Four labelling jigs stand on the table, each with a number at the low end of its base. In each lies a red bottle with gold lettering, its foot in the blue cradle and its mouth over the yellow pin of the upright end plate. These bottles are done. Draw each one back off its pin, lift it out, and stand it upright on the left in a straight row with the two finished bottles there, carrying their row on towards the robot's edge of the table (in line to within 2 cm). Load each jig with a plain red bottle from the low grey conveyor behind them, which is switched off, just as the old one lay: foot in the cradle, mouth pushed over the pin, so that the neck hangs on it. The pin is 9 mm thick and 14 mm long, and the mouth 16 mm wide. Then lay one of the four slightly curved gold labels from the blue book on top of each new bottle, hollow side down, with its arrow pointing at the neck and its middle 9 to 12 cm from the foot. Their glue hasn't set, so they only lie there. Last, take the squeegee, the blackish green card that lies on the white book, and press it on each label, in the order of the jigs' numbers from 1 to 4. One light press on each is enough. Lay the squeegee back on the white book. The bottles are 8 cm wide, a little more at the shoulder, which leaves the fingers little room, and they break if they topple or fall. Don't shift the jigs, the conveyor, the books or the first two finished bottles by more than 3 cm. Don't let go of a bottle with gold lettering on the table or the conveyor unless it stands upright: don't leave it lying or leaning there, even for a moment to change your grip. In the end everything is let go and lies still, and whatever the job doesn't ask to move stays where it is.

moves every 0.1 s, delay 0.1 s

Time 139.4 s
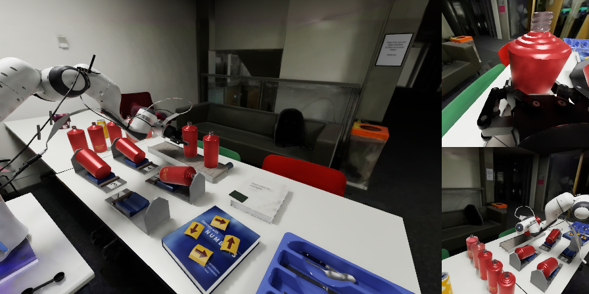C525 R461602498591536480478501402084e356515421

R466461464497508529490
R469472451498509537490
R472479443499509542490
R471485436503508544490
R468487434507507544490
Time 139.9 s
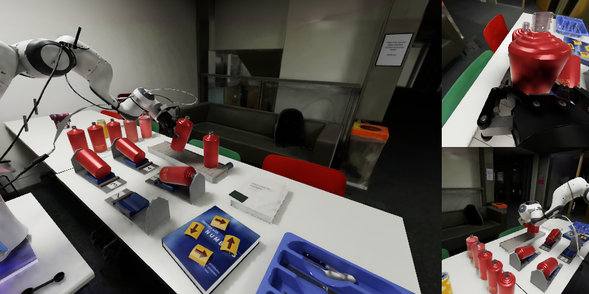C525 R451592489572564472470493405084e356498411

R462490429513507542490
R456491426517507540490
R450493420519507535490
R446493416521508531490
R441495413519508525490
